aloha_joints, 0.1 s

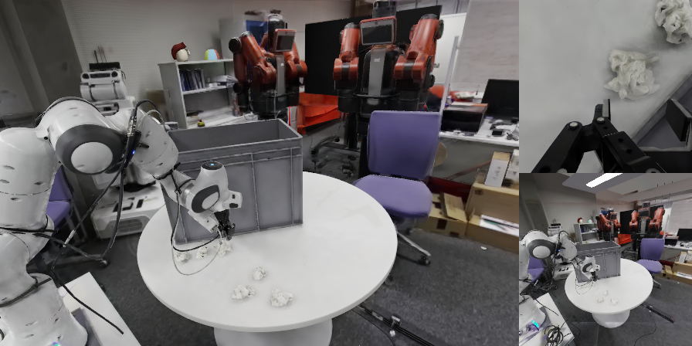R joints -41 32 36 -125 -18 157 7, 588 -4 88, 13 16 -98, 0 99 16, 58. Camera 63 -768 745, 64 65 -40, 69 -72 -7
[-0.711, 0.552, 0.630, -2.180, -0.317, 2.737, 0.121, 0.67]

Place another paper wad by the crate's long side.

[-0.829, 0.370, 0.692, -2.279, -0.221, 2.628, 0.102, 0.66]
